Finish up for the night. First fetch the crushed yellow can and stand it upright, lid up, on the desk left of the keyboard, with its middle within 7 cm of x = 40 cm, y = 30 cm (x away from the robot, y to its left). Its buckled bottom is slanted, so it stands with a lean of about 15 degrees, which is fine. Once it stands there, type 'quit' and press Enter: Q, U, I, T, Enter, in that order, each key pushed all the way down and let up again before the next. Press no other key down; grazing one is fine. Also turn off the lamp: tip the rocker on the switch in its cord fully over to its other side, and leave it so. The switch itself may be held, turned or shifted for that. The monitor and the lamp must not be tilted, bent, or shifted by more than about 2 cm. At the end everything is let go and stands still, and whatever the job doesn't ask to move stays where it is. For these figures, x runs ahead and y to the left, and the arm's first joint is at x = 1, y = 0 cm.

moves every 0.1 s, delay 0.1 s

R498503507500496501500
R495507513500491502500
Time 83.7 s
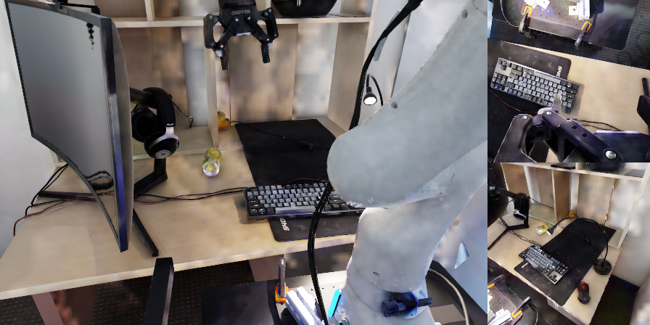C528 R501539418515597481408507462088e557470332

R491512525500484505500
R488516534500478506500
R488519540501475506500
R487520542501474506500
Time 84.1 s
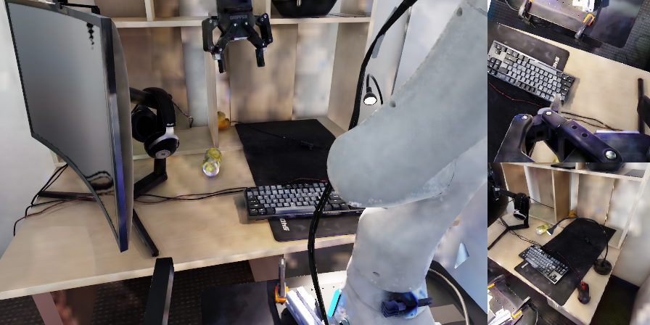C528 R499542423513598483414503449088e556470335

R486519542501473506500
R485517542501472506500
R485517542501472506500
R486517542501472505500
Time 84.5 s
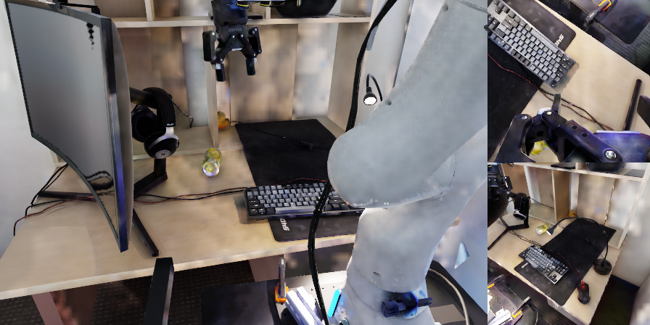C528 R495549434511599487430498428088e553469343

R486518541502472505500
R486518541502472505500
R486519540503472505500
R486519540503472504500
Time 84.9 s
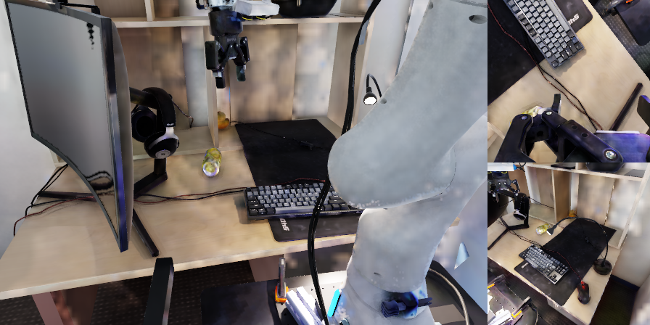C528 R491556445508599491455496411088e551470351

R486520539503472504500
R486520539503472504500
R486521539503472503500
R487521539504472503500
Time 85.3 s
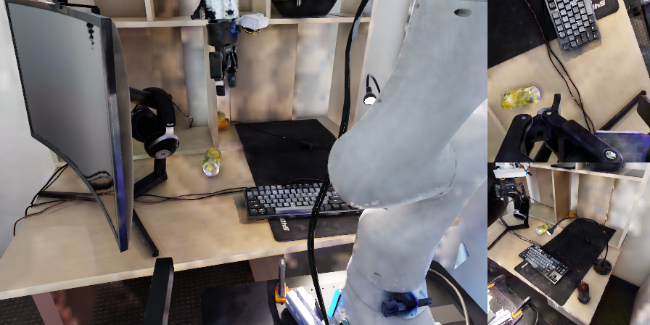C528 R489562453506600495478496403088e548471358

R487521538504471503500
R487522537504471503500
R488522537504472502500
R488522537505472502500
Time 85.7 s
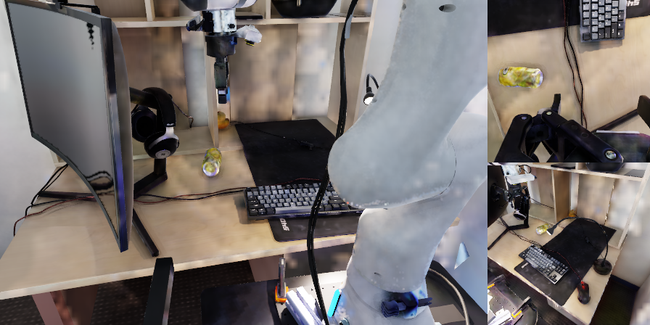C528 R485570462503600499505498400088e546472365

R488523537505472502500
R488523536505472502500
R489524536505472502500
R490524536505472501500
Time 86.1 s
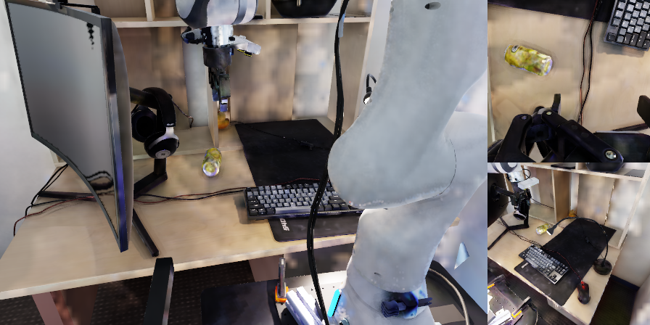C528 R482578471500600503535503406088e543475372

R491525536506472501500
R490525535506472501500
R490526534506472501500
R489526533506472500500
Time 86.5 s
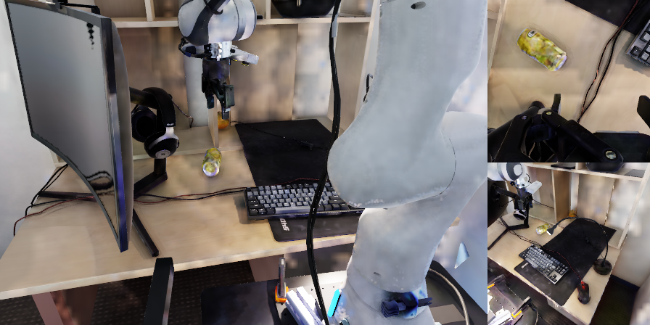C528 R480586478498600507556507418088e541478378

R489527532506472500500
R488527532506472500500
R488527531506472500500
R488527531507472500500
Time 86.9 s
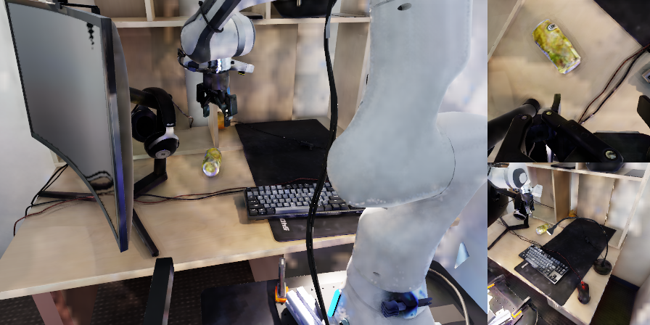C528 R478596486496599512579510439088e539483386

R488528530507472500500
R488529529507472500500
R491520522505480500500
R491518521505482500500
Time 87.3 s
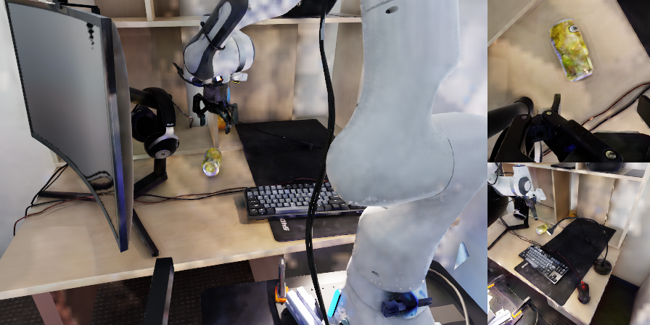C528 R476604491494599515591512459088e538487392

R491515520505483500500
R491514520505483500500
R493510516504487500500
R494509515504489500500
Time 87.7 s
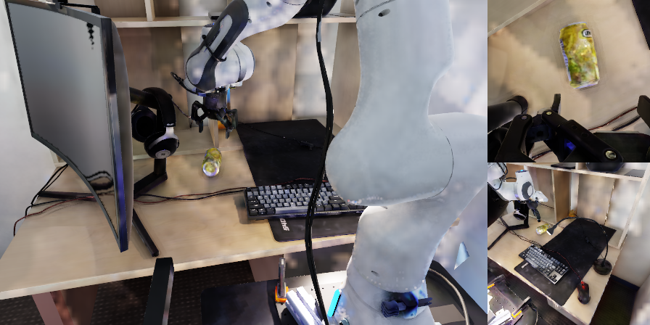C528 R475610495492598517596512476088e537490396

R494507514504490500500
R494506513504490501500
R494506513503490501500
R494507513503491501500
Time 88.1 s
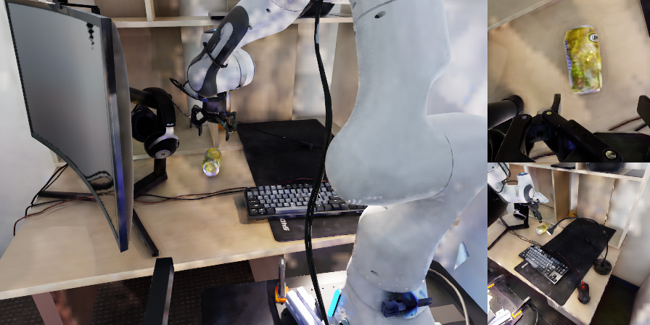C528 R474613496492598519598511483088e537492398

R495507513503491500500
R494506513503492500500
R494504511503494501500
R495501510503496501500
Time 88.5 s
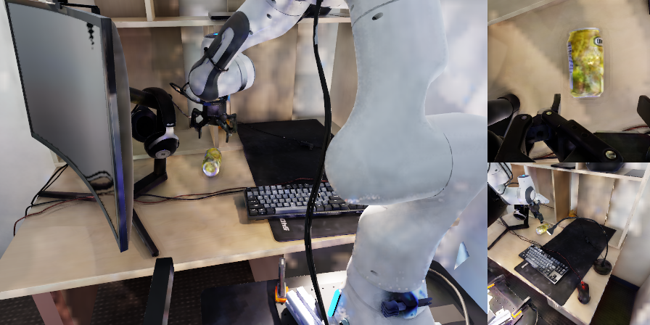C528 R474615498491598520599511490088e537494400

R496499508502497501500
R497497507502498501500
R497497507
R497497507
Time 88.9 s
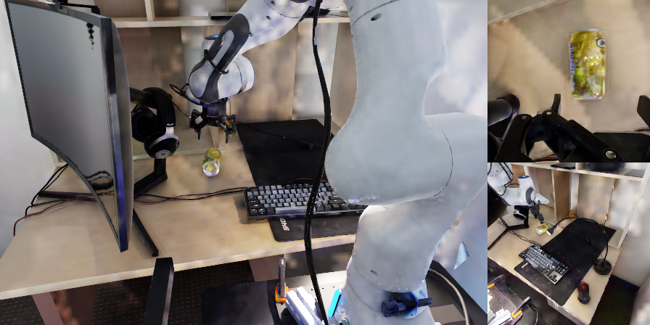C528 R473616498491597521599511492088e537495401

R497498506
R498499504
R499500502
hold
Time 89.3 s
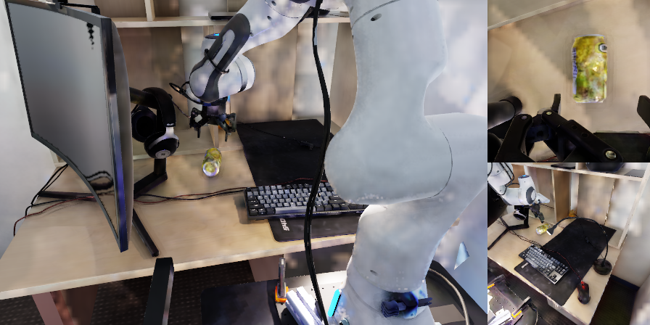C528 R473615500490597522599512493088e537495401

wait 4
R501504507
R501508514500499500500
R501519523
R502529530499498500500
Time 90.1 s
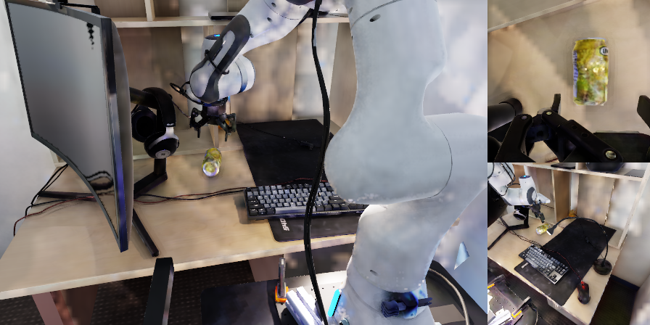C528 R472616502489597522599512494088e537497402

R501526525
R499534523499498500500
R496536519
R495530514
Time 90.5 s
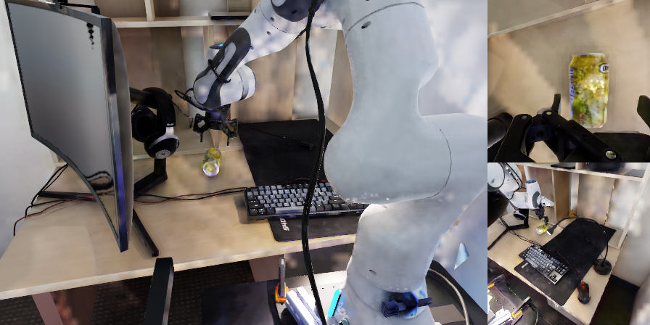C528 R474624508489597521599513496088e537504408

R494529511501498500500
R495526509
R495524507
R496520506
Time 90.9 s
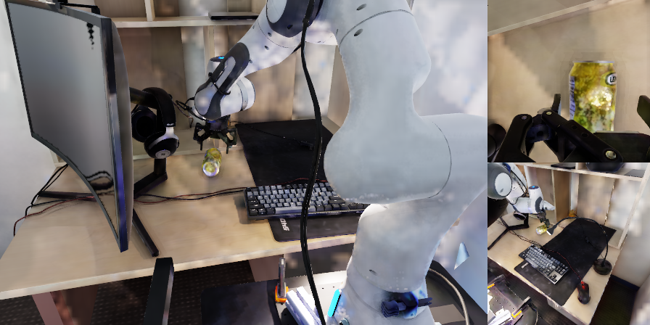C528 R472633510488597520599513497088e536510413

R497517505
R497513505
R498511504
R498510504
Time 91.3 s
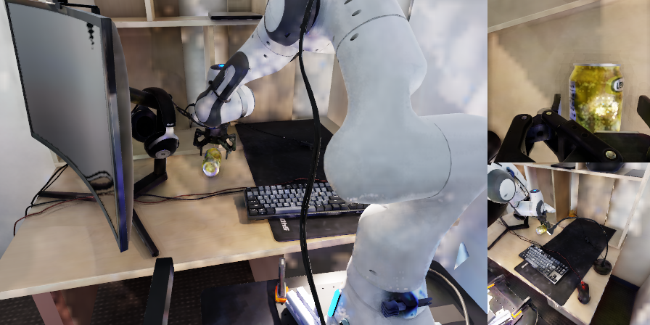C528 R472638511487597520599514497088e535514415

R498510504
R499511503
R499509503
R500506503501500498460
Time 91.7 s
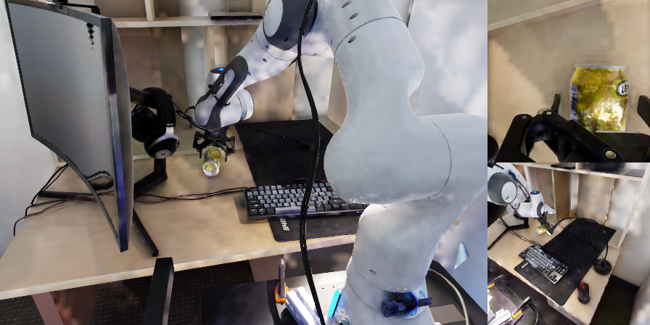C528 R471641511487597520599514498088e535516416

R500503503501501498460
R501501503501501498460
R501500502501501498460
R501500502501501498460
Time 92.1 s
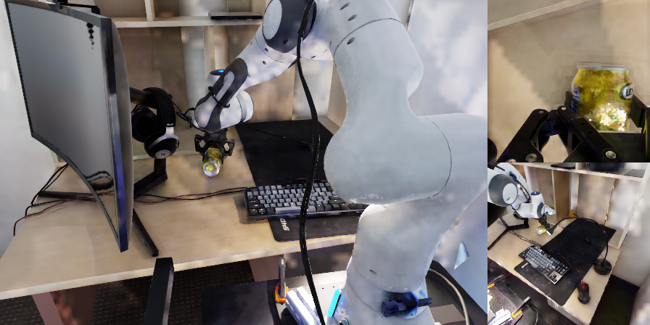C528 R471642512487597520599514498063e535518416

R501501500501501498460
R501501499500501498460
R501501499500501499460
R502501498
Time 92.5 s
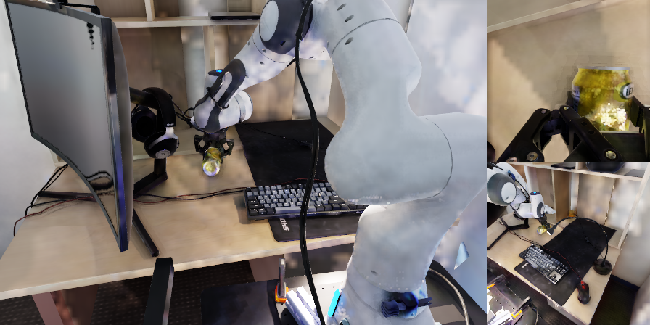C528 R471642513488597521599512498061e533518415

R502501498
R502501498
R502501498
R502501498
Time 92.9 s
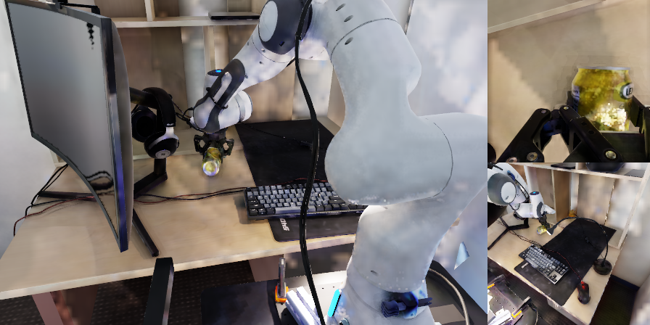C528 R471642513488597522599512498061e533518415

R502501498
R502501498
R502501498
R501501498
R501501498
R502501498
R501501498
R501501498
R501501498
R501501498
R501501498
R501501498
R503492496499504500490
R504484494498507500490
R506477490498514499490
R507471488498520499490
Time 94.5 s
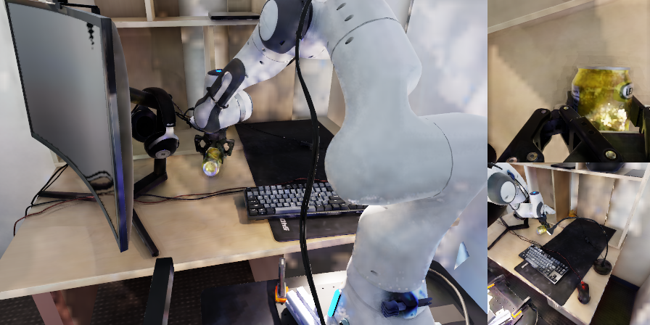C528 R472642511490597520599512492061e533516414

R508467486499524500490
R507465483500526500490
R508469480500527500490
R510473478501527500490
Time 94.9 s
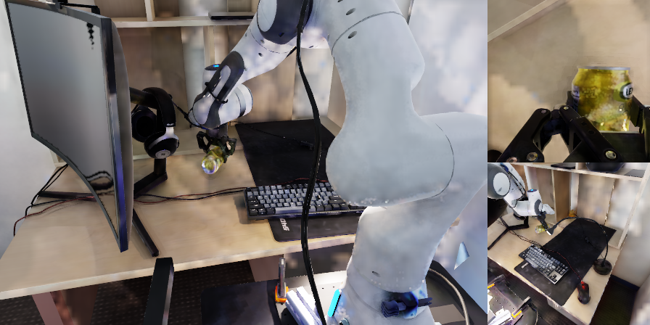C528 R476637507497598520594510467061e531510411

R510479476501527500490
R510483476502527501490
R509489477502527501490
R508492478503527501490
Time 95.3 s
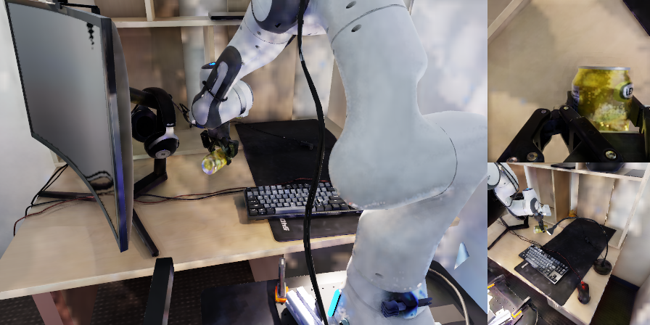C528 R481636499504598519582508443061e528505406

R506497481504527502490
R503501484505526502490
R498498491505518503490
R494499496505514503490
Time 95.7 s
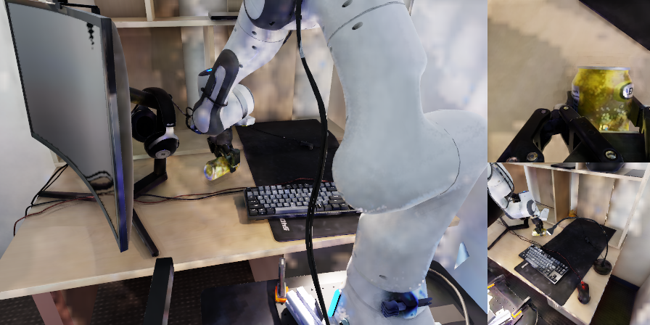C528 R486639492512598518564507424061e525502402

R492499500505511504490
R492500502505510504490
R490499504504507504490
R488500505504504504490
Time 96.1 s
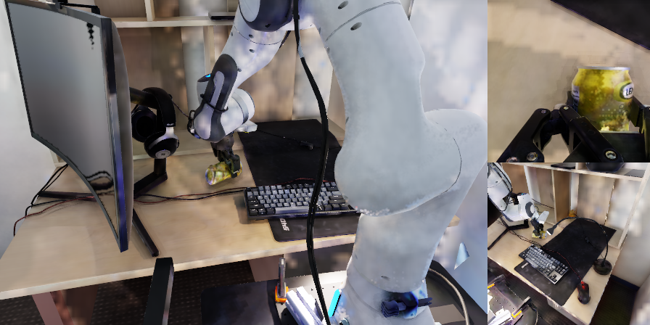C528 R488642490514597518555508417061e523502401

R486501507504502504490
R486503507503501503490
R486503506503500503527
R486503506503500503527
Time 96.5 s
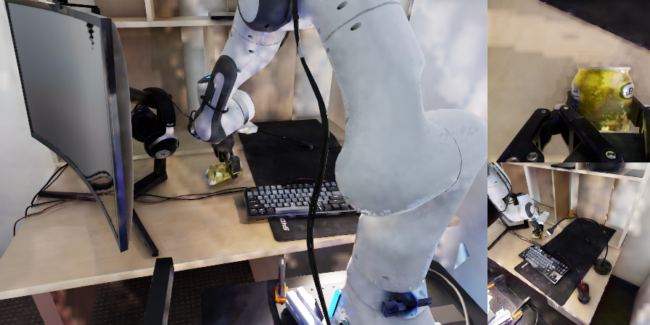C528 R488642490514597519554508416061e523503401

R486503506503499503527
R486501508503499503520
R485498510504499503510
R485495511504499504500
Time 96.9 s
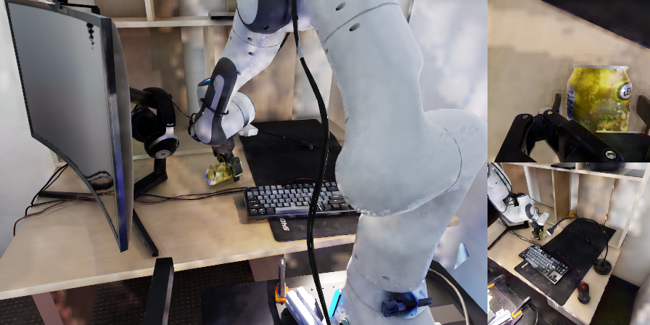C528 R488644489514597518554508416087e522503401

R486495509503499503500
R490497507
R495499505
R498500504
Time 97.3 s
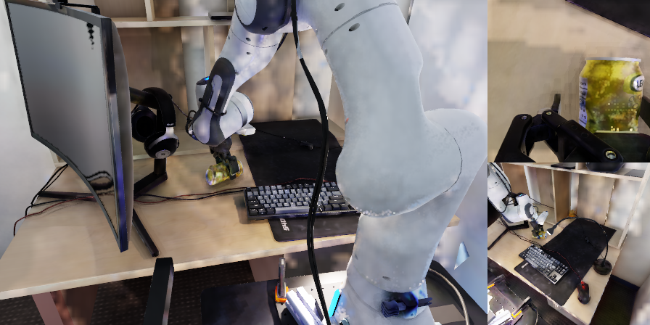C528 R484642491511597521554512417088e522503401

R500502502
R501502501
hold
R500500500497500503500
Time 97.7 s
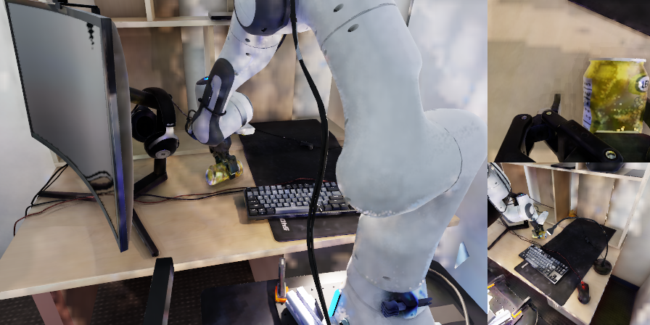C528 R484643492511597521554512416088e522504401

R499499499494499506500
R498499498490498511500
R499498498486498515500
R499497497484497518500
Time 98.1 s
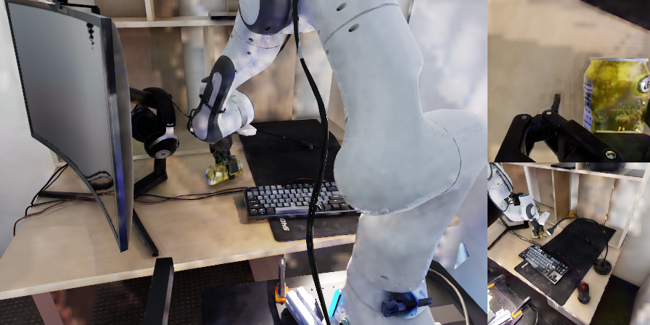C528 R483643492503599515552511415088e527504404

R499496497483497519500
R497496496482496519500
R494496494482496519500
R492496494482495520500
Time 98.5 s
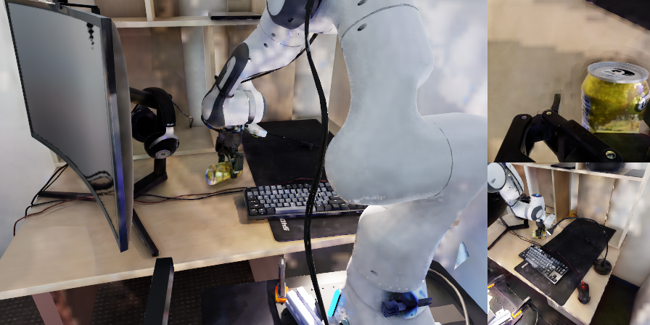C528 R485643492486599501551508414088e537506410

R490495494482495520500
R490494495482495521500
R490494496482495521500
R490493497483496521500
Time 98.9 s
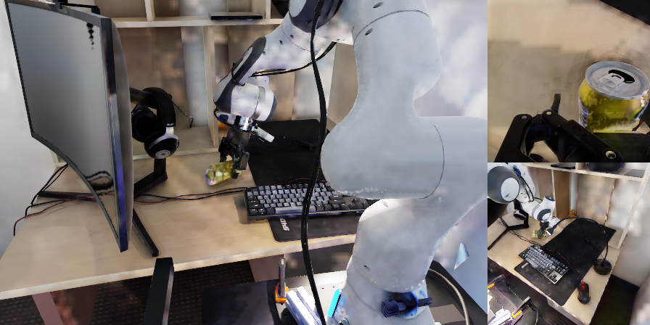C528 R484643490468594484551503414088e548511415

R490493498483496522500
R490492499488496517500
R491492500492496511500
R491491499496497507500
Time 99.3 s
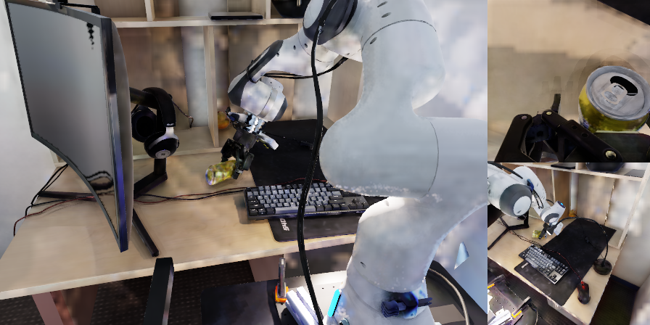C528 R484643490454584472551499414088e555518420

R491489497498496504500
R492488496499496504500
R495488496499496503500
R498490497499497502500
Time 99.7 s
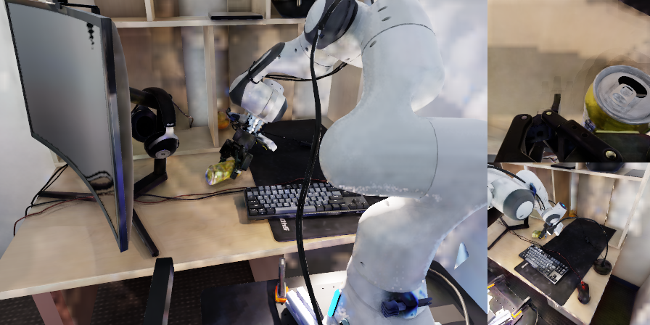C528 R481643490451582469553500415088e556521421

R501494498
R503497498
R503500499
R502501499
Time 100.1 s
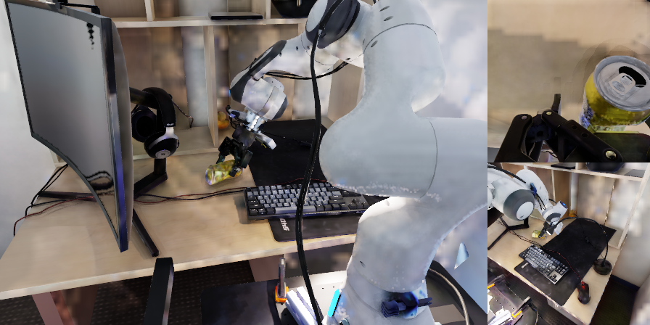C528 R481641490450581468554500416088e557521421

hold
hold
hold
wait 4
R503501498
